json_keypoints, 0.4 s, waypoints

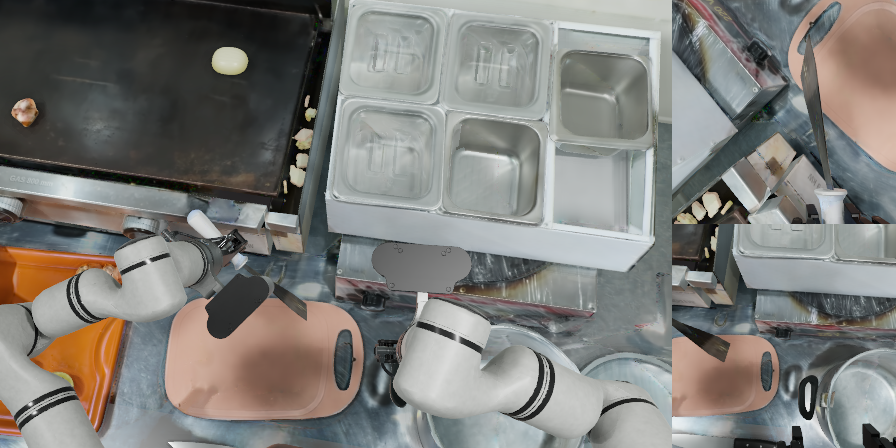R 256 -73 418, 25 3 -97, 12 -99 0, 54. L 407 208 265, 45 -7 -89, -68 62 -39, 26. Camera 2 -21 1329, 41 7 -91, 17 -99 0
{"right": {"points": [226.6, -76.4, 534.7, 252.0, -36.5, 418.4, 260.8, -109.6, 418.5]}, "left": {"points": [352.4, 215.7, 372.0, 391.1, 221.8, 256.3, 422.1, 193.6, 274.2]}}

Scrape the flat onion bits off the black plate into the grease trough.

{"right": {"points": [226.7, -76.7, 534.7, 252.0, -36.3, 418.4, 260.8, -110.1, 418.4]}, "left": {"points": [344.0, 217.9, 350.0, 387.8, 212.3, 238.0, 402.5, 201.5, 246.1]}}
